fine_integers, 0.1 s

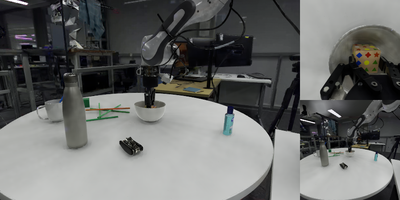R 667 -44 53, -1 0 -100, -40 92 1, 54. Camera 186 601 306, 58 -78 -25, -80 -60 1
66723,-4424,5318,6348,-30720,-67,5386

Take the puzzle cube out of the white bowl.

66361,-3926,9361,6333,-30716,-75,1441
